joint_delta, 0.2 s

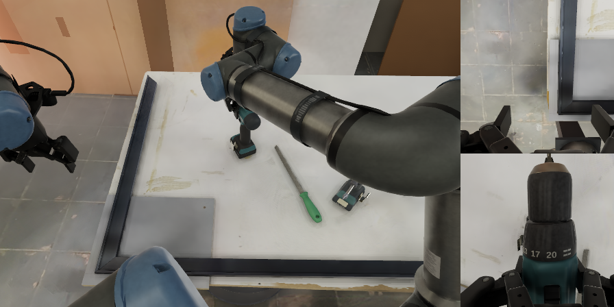R joints -54 -119 -78 -73 90 11, 630 -16 169, 0 0 -100, 40 -92 0, 51. L joints -49 -69 -115 -86 90 40, 339 426 280, 0 -1 -100, 0 -100 1, 87. Camera -49 21 867, 60 1 -80, 1 -100 0

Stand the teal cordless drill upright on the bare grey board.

R500502503495500500460 L500500500500500500501
